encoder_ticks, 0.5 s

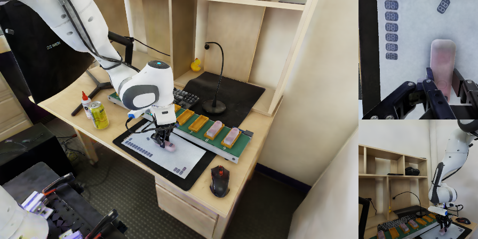R joints 16 28 -22 -131 25 156 58, 516 -79 28, 0 0 -100, 100 8 0, 30. Camera 86 -468 632, 62 45 -64, 58 -81 -1
2227,2370,1800,560,2329,3818,2710,30

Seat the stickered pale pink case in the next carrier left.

2235,2343,1791,570,2289,3786,2671,0
